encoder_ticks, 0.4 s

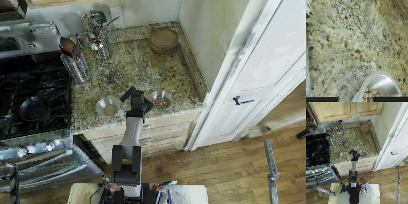R joints -4 94 62 -5 8 -49, 448 -84 60, 78 -18 -60, 34 -68 65, 5. Camera -88 -86 966, 52 -1 -86, -2 -100 0
2006,3123,2754,1995,2134,1496,5

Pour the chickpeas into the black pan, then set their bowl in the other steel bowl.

2038,3079,2872,1861,2160,1518,0
